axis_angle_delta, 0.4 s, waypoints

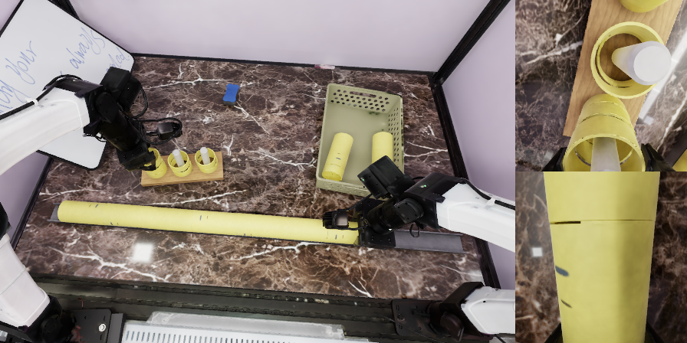R 186 -249 37, 1 19 -98, 99 -10 -1, 52. L 372 255 79, 6 -16 -99, -92 -39 1, 52. Camera 0 5 724, 45 -3 -89, -2 -100 2

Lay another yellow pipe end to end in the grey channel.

right position: 0.1 0.2 0.0; rotation: 0.71 -0.06 -0.71 0.7; gripper: 6.5
left position: -0.1 -0.1 -0.2; rotation: -0.97 0.26 0.01 0.5; gripper: 7.3
